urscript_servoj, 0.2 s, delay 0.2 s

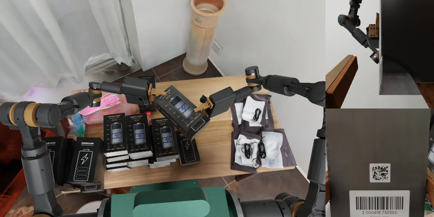R joints 22 73 108 74 -127 -93 134, 373 -135 384, -36 93 0, 0 0 -100, 62. L joints -44 94 81 -93 -82 -91 48, 442 -9 413, -26 -97 -1, -1 1 -100, 42. Camera 24 15 1162, 44 -2 -90, -7 -100 -1
servoj([0.3810, 1.2655, 1.8813, 1.2982, -2.2219, -1.6192, 2.3366]) # right
rq_move(36) # right
servoj([-0.7721, 1.6361, 1.4155, -1.6270, -1.4377, -1.5888, 0.8449]) # left
rq_move(106) # left

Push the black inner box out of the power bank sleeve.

rq_move(50) # right
servoj([-0.8282, 1.6294, 1.4081, -1.7597, -1.5210, -1.5132, 0.9221]) # left
rq_move(126) # left
